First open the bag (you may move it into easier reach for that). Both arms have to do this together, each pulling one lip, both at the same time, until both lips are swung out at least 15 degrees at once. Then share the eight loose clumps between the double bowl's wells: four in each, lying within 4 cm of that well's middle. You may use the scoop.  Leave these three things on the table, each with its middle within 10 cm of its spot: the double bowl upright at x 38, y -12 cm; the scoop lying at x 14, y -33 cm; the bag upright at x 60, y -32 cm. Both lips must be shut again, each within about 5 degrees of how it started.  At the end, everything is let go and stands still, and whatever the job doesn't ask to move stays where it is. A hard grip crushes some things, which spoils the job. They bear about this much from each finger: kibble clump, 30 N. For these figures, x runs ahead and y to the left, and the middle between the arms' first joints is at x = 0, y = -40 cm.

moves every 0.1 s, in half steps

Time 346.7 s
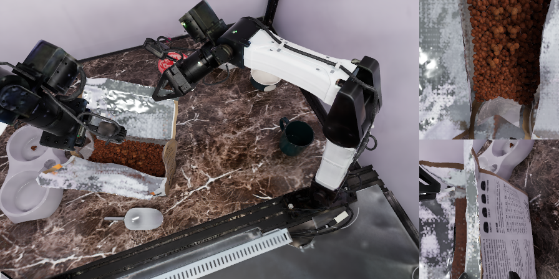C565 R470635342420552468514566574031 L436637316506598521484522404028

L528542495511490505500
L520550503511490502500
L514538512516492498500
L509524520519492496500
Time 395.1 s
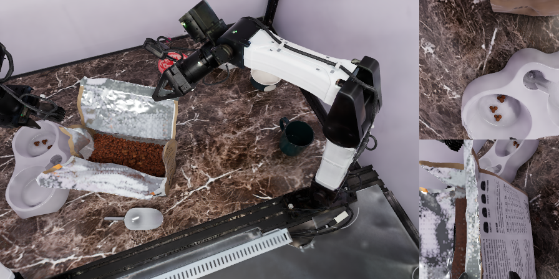C565 R470635342420552469514566574031 L393654334511599509489510401028

L620376445518502490500
L593402452515500490500
L578414455513498491500
L566428461513496491500
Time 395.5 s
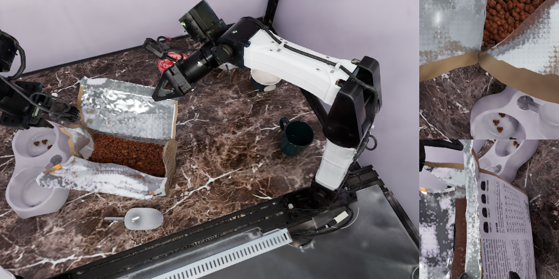C565 R470635342420552469514566574031 L408643329515598513487515402028

L576432461511496492500
L566436466511498492500
L568434462511498492500
L567434463513496491500
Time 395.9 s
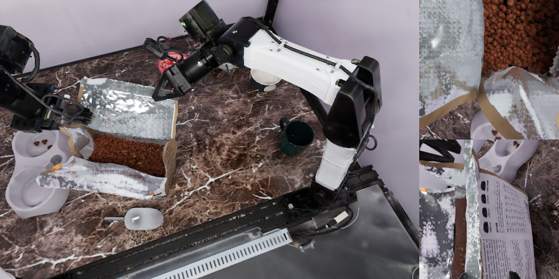C565 R470635342420552469514566574031 L418640325517598514487517402028

L579430459514498492500
L564436462514498492500
L562452463513498494500
L560470463509494496500
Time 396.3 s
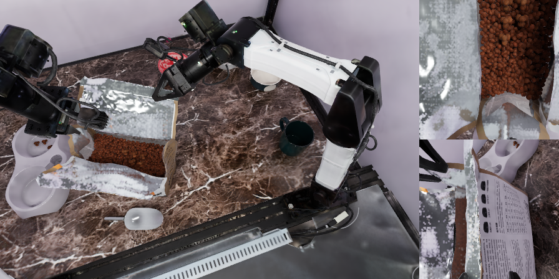C565 R470635342420552469514566574031 L429636321519597516486518403028

L561482465508496497500
L561510469506496498500
L551530481507496500500
L543544492509494499500
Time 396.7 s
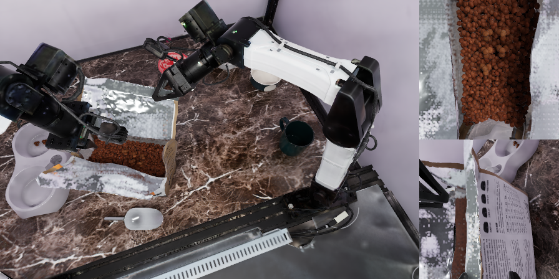C565 R470635342420552469514566574031 L438642314518598510485513402028

L533520501515494497500
L528514512518496495500
L524508517520496493500
L520510515518496495500
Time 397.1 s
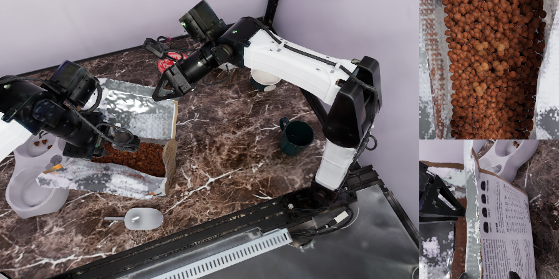C565 R470635342420552469514566574031 L442651314518598510487513402028

L522508514517498496500
L521502512517498496500
L516494513517500496500
L512492511515500497500
